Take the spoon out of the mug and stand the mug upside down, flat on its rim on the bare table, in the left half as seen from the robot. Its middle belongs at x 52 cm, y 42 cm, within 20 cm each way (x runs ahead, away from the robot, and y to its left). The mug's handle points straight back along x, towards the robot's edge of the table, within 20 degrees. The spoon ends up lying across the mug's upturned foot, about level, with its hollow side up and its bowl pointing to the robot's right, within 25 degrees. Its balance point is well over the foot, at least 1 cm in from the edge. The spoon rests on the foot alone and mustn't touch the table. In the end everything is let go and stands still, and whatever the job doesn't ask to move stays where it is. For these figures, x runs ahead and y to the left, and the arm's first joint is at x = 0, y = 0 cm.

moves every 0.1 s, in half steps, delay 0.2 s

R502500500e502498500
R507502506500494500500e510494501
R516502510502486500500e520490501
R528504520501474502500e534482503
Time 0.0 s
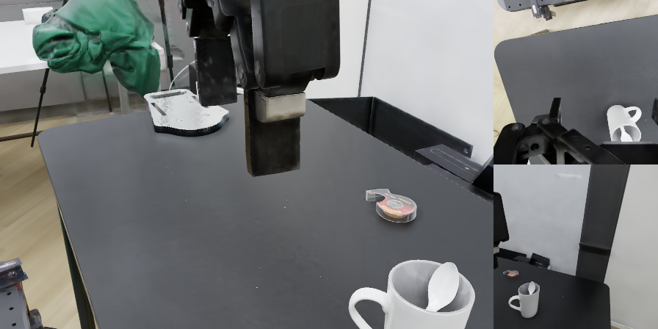C528 R503531309504600497470504595088e384449291

R542506529503466503500e552474505
R556506539505458503500e570468508
R567510544505450503500e586464512
R576514548507444504500e599462517
R583520554507438504500e610462522
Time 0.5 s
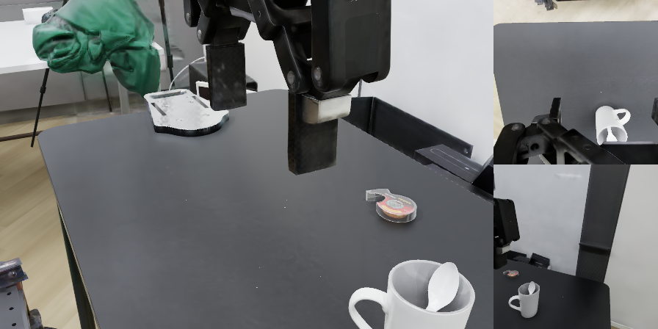C528 R508533313503600499451503587088e390446292

R590526558507432506500e621464527
R596532562505428505500e630468533
R600540567505426503500e636472541
R604548570503424503500e638480548
R603554572503422503500e639488552
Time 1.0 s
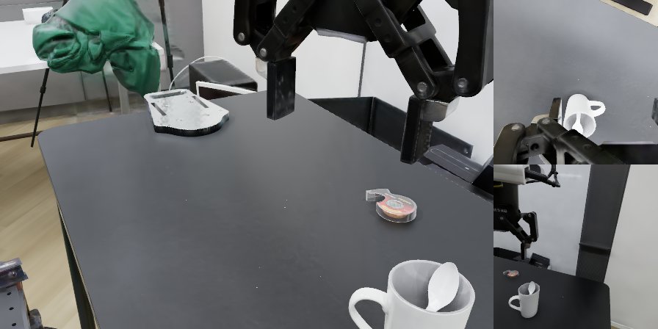C528 R521538324501600502419500559088e407441296

R603562572504422501500e638496558
R603566574502422500500e636504564
R600572571502422500500e631512569
R595576572500422498500e626520572
R591578571500424498500e618528572
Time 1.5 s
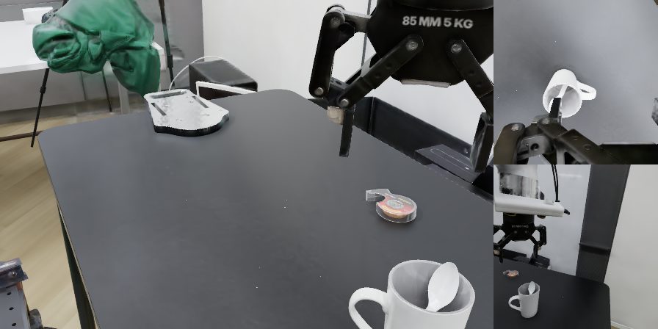C528 R536550336499600503401498513088e429440305

R585580569500426498500e610534571
R578580567500430498500e600538571
R573578562499436498500e589540570
R566572556499440496500e578542565
R560566548499446496500e567540561
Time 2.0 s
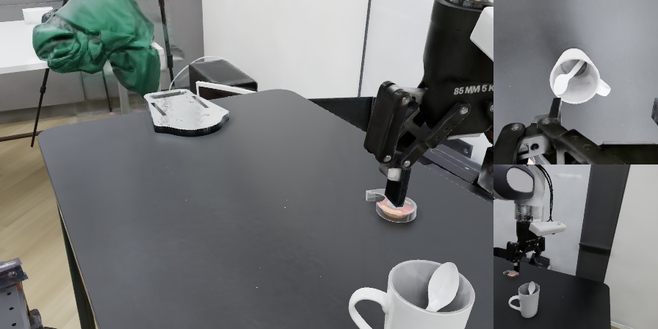C528 R548565348498600502405498467088e447444317

R554556541499454496500e557538552
R545546534499462498500e546534545
R538534528499470498500e534528536
R532522521501478496500e525520525
R525510515501486496500e514512516
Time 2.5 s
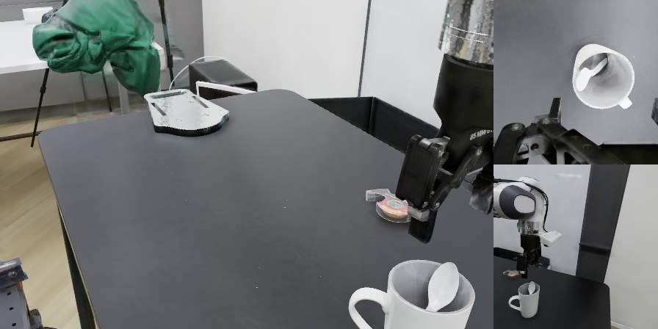C528 R554577355498600499419498442088e456450325

R518500509503492497500
R515496506
R513494505
R513494505
R509496504
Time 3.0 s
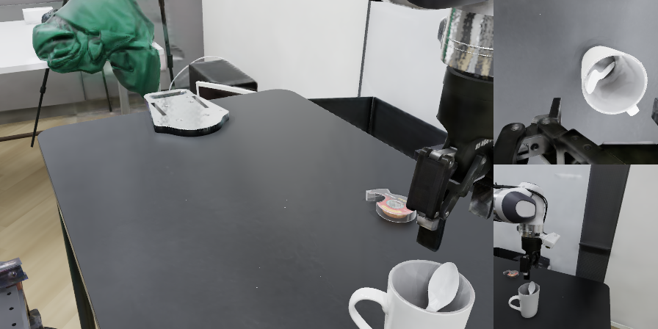C528 R556579356499600499422498438088e459452327

R505498503
R503502503
hold
hold
hold
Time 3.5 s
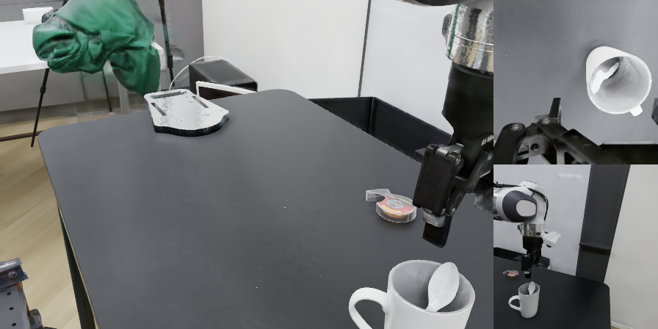C528 R557578357500600500422500437088e459452328

hold
hold
hold
R501516504500500500460
R504532507500500500460
R504534507500500500460
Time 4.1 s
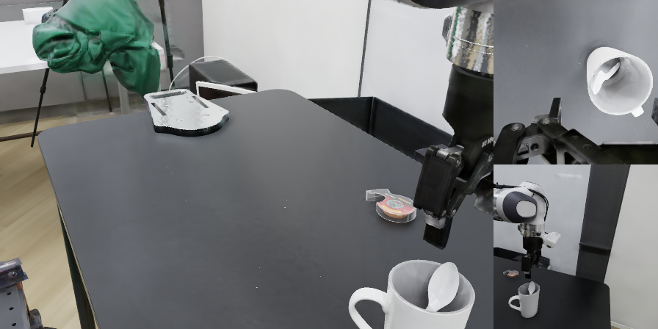C528 R557578357500600500422500437086e459453328

R502538507500500502460
R502536507500500502462
R502530507500500500472
R502526507500500500481
R500520506500500500491
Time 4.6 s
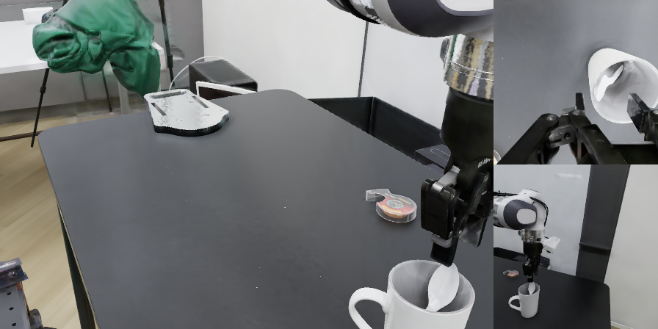C528 R558585357499600499422499438038e462455330

R500518506
R500518508
R498518508
R498518508
R498514508
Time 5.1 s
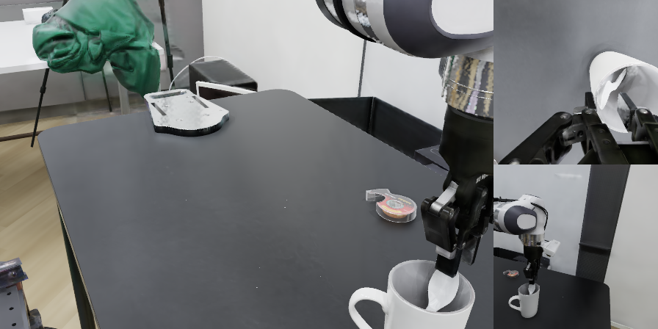C528 R558588357500600499422499438029e463456332

R498508508
R498504508
R498502508
R498500508
R499500506
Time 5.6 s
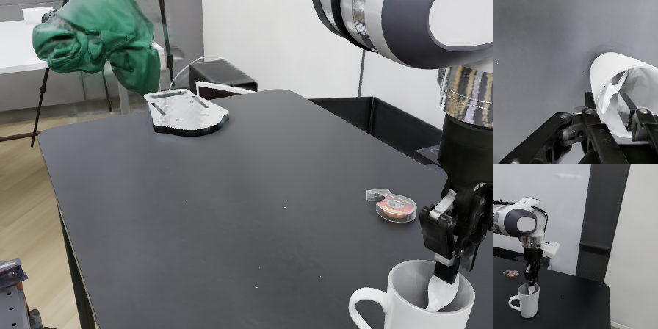C528 R558590357500600499422499438029e464457332

hold
hold
hold
hold
hold
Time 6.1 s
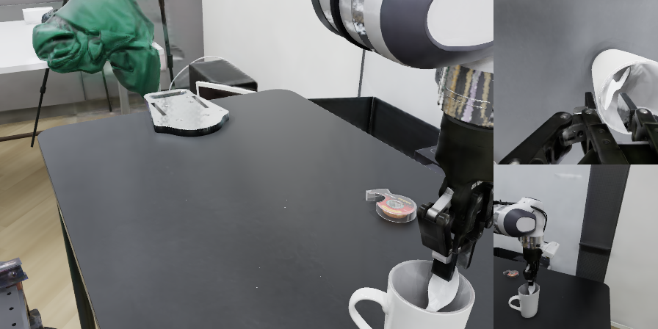C528 R558590358499600499422499438029e464457332

R498500501500498500472
R498500501500498500472
R498500500500500500475
R499500498500500500484
R499500498500500500494
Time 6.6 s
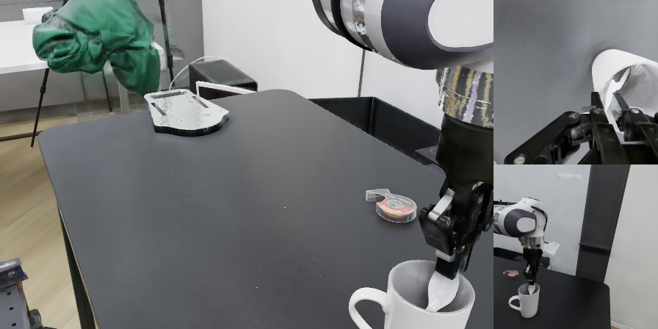C528 R558590358499600500422499437007e465457332

hold
hold
R502470500
R505442503
R510398509
R510364509
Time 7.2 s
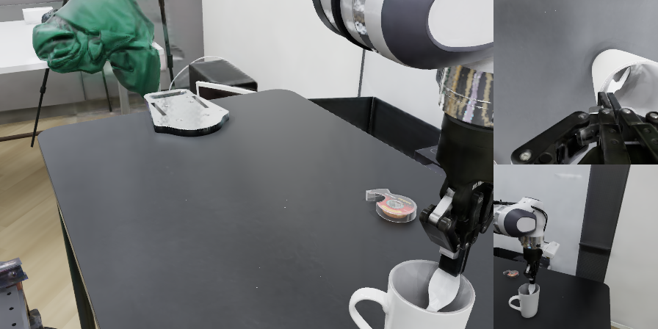C528 R559589358500600500422500437003e463456331

R511342507
R505336503495504503498
R491344510492514516498
R479356519489524528498
R457406532486528531498
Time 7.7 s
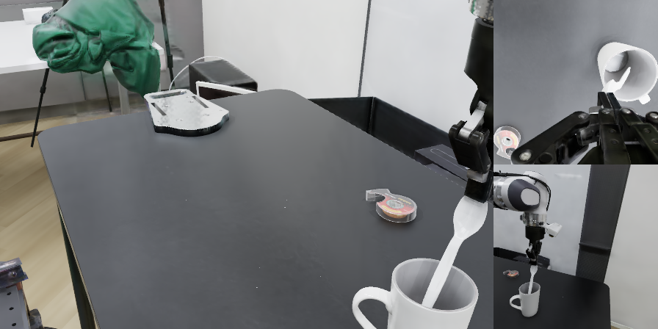C528 R562563362499600503422501437003e458452327

R443456543484530531498
R438494548484528529498
R436530550486526530498
R440550551486526530498
R443556545487526528498
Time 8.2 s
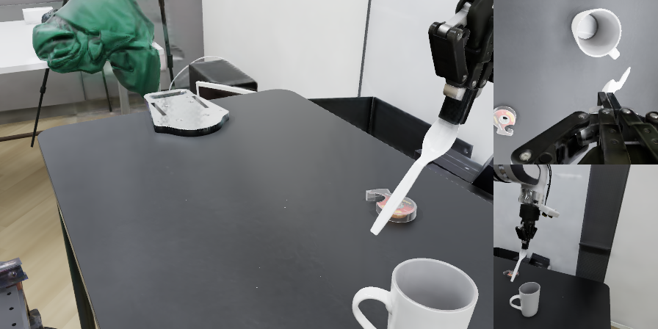C528 R552552369481598499416483449003e458452328

R445562544487528528498
R445564544488528530498
R448562542489528528498
R450562541487526528498
R450564541486526530498
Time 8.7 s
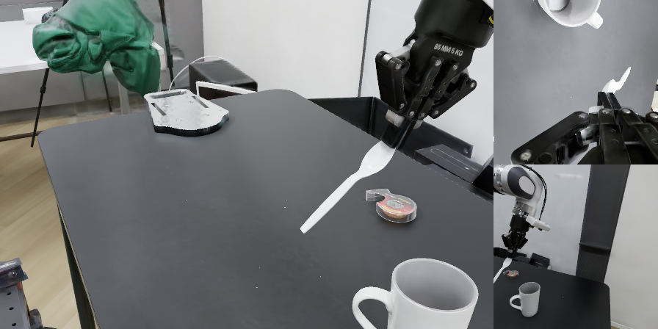C528 R541564378464593500414466463003e462457334

R450562541486526530498
R450564541486526530498
R450566541486526530498
R453564539487524528498
R453566539487524528498
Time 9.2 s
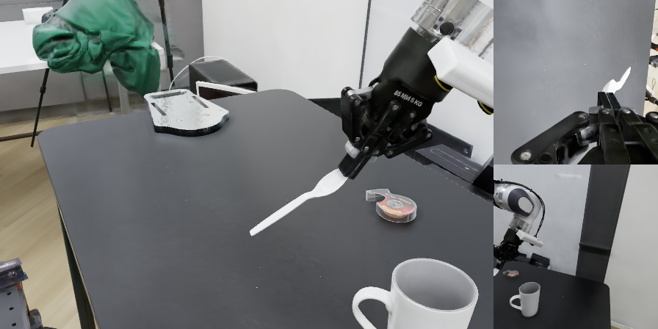C528 R531577385449586502416451477003e468464340

R451566539486526530498
R451562539486526530498
R453564538486524530498
R453566538486524530498
R456566536486524530498
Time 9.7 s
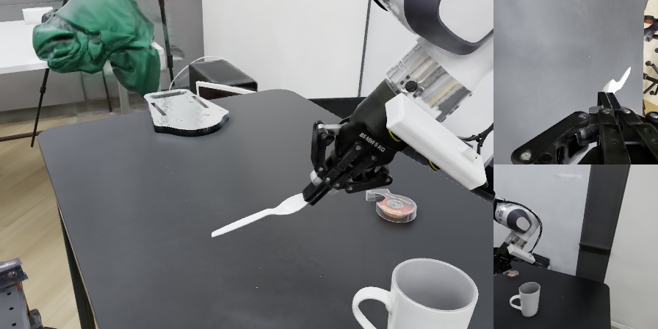C528 R521590393436577507423437490003e474473345

R458568535486524531498
R459570533486524531498
R463566530486522530498
R476548521488516522498
R483540516489512520498
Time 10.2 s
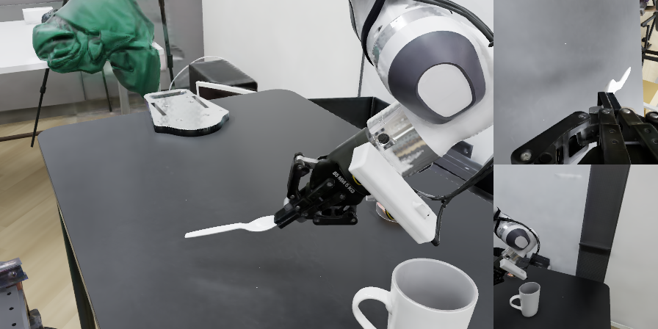C528 R513604399426566514434425503003e479483348

R489532512490512516498
R491530510492510516498
R492528508492508515498
R492524506490508514498
R493514504491506510498
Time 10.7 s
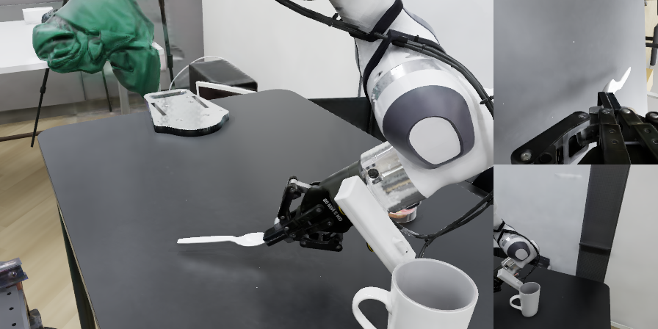C528 R511612401422560518440420508003e483491349

R493512502492504508498
R495510503492502506498
R495512503492500506498
R496516501492500506498
R496516501492502506498
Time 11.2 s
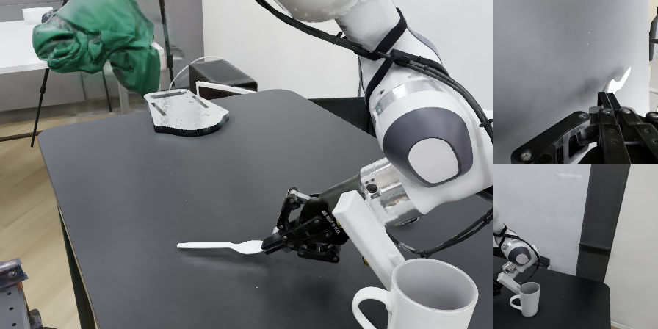C528 R510615402421559520442419510003e485495349

R494512499492502506498
R496506499492502506498
R496502499493502504498
R496500501493500504498
R496498501493500504498
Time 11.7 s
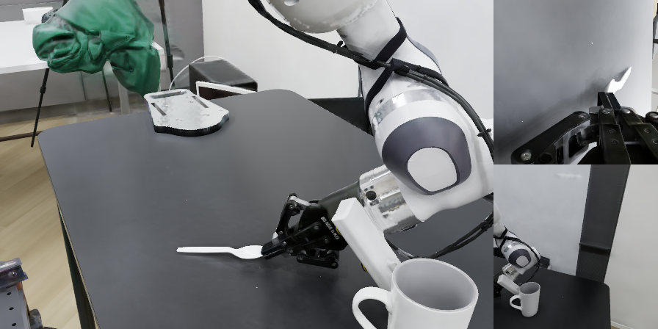C528 R510617402421558520443419510003e485497349

R496500501493500504498
R494500499493500504498
R497500497495500503498
R497500495
R499500496498498501514
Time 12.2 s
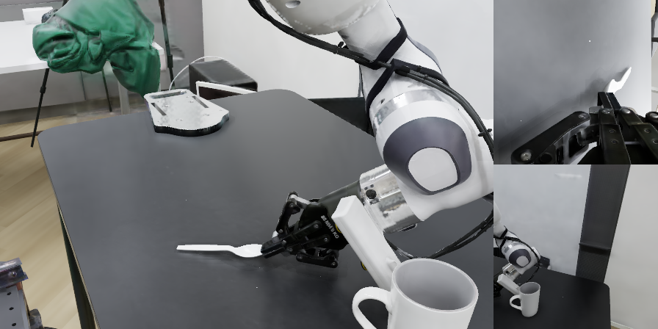C528 R510617402420557519444418512003e485498349

R499498496498498500514
R501500496498498500513
R501500496
R525486490
R552474484
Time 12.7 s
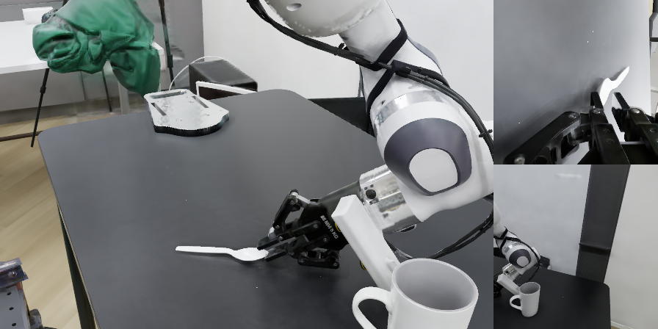C528 R510617402420557519445418513017e486498349

R551476486
R552450484491504496540
R543426484480506491540
R546412475467508485540
R551402463459510481540
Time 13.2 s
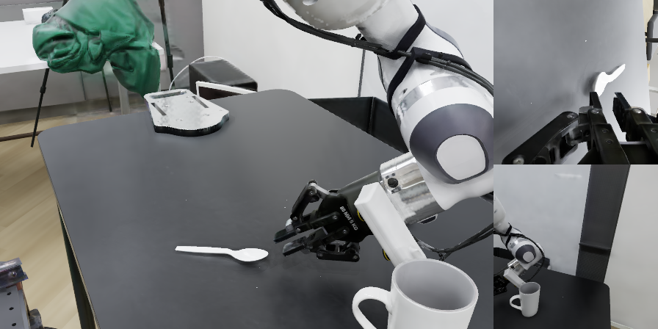C528 R518611400421558517444419517029e486497348

R556410452455510480540
R556426444455512480540
R543450453467510485533
R544462449467510485524
R547468444465510485515
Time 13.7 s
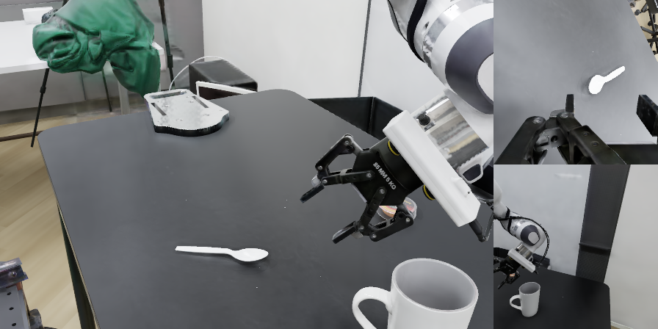C528 R529597392429570504437433540074e483491348

R541472453470508486506
R547468452469508486500
R554466450465508485500
R546470456470506486500
R553474454469508486500
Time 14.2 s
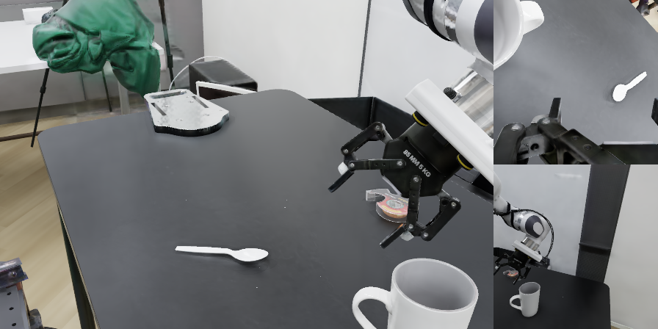C528 R538592382435576493435449556088e483490348

R559478449465508485500
R551484455468508488500
R556484452467508485500
R560484449465508485500
R555486456469506486500
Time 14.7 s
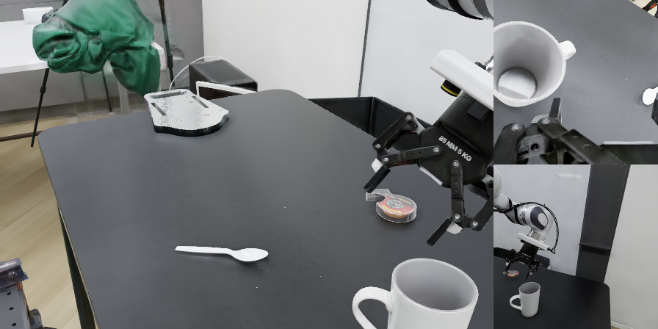C528 R547586373441578481435468569088e484492348

R552490460470504488500
R547496461474504489500
R545500462476504490500
R540502465480504491500
R534502474485504492500
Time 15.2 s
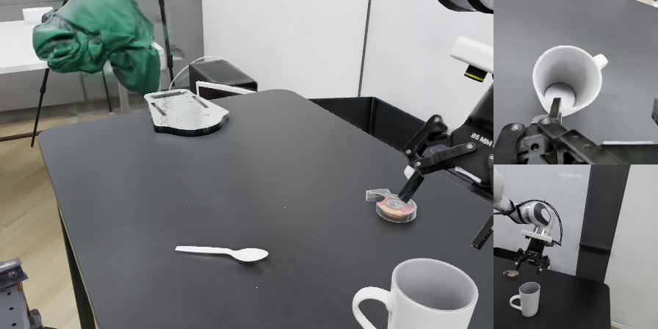C528 R555583364446577467436487576088e486498348

R521508481489502493500
R514512485493502496500
R505516487493502496500
R503518488493502496500
R503518488493500496500
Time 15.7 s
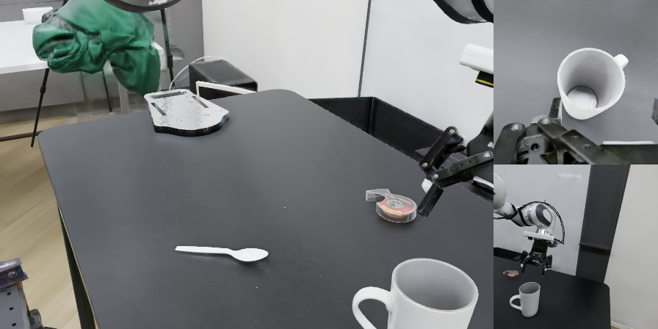C528 R559585360448576462438496578088e488503348

R502516490495500495500
R504514493
R505512495
R505510495
R505510495
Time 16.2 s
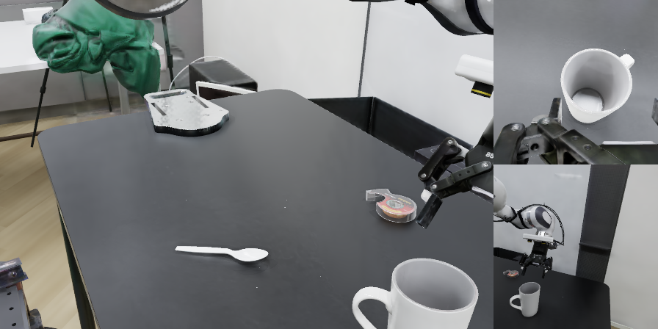C528 R558586359448575460438499579088e488504348

R505510497
R503510497
R501506496
hold
R498496501
R497492503
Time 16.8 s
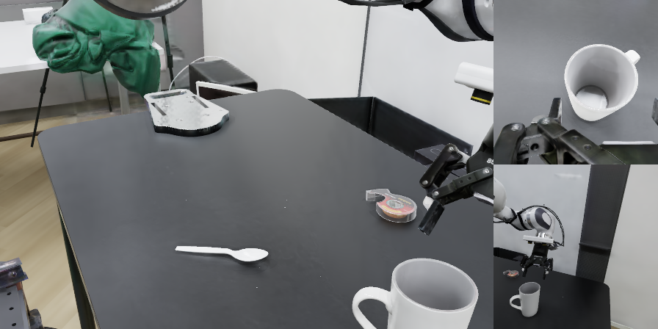C528 R559588358449576459438501579088e488504349

R497492503
R498494501
hold
hold
hold
